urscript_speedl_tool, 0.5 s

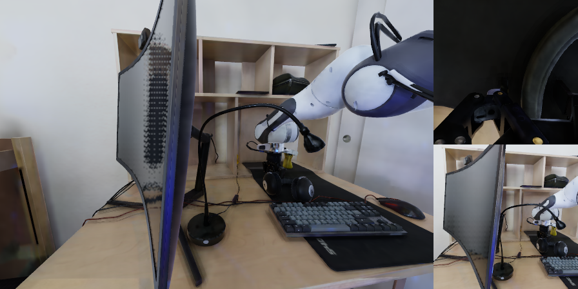R 297 321 711, 0 100 -1, 36 -1 -93, 55. Camera 342, 0 17 99, 100 0 0

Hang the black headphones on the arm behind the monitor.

speedl(in_tool([0.001, -0.003, 0.000, 0.01, 0.01, 0.00]), a=5)
rq_move(255)
